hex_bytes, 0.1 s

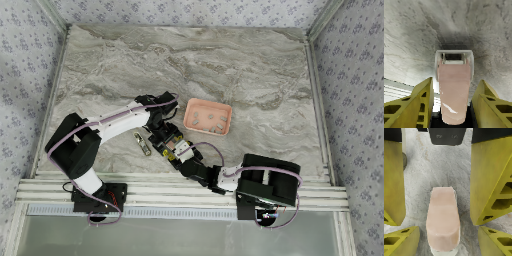R -51 888 196, -57 51 64, 74 -2 68, 54. L -70 865 204, 36 85 -38, 70 2 71, 52. Camera 909, 0 95 31, 100 0 0

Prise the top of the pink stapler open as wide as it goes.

7FC8028018008008006A08008008008008008006FF
